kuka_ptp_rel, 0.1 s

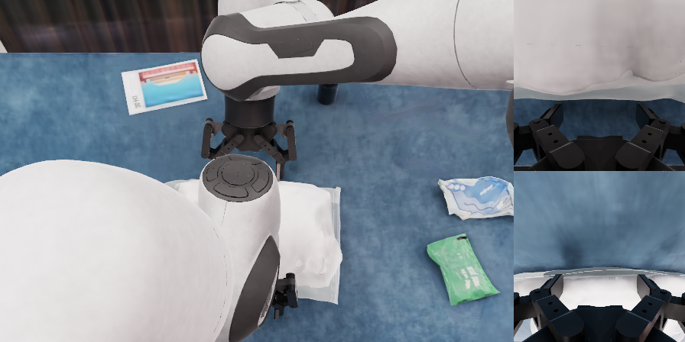R joints -19 54 48 -97 -26 108 -3, 506 -10 27, -47 4 -88, -7 -100 -1, 85. L joints -68 13 26 -152 -27 155 -60, 292 3 17, -14 0 -99, -5 -100 0, 85. Camera 81 -6 817, 48 -2 -88, -4 -100 0

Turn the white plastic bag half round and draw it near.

R: PTP_REL {A1 -0.20, A2 -0.11, A3 0.06, A4 -0.30, A5 0.05, A6 0.28, A7 0.03}
L: PTP_REL {A1 -0.02, A2 -0.03, A3 0.00, A4 -0.05, A5 0.04, A6 0.01, A7 -0.05}
L: GRIP(84.5)
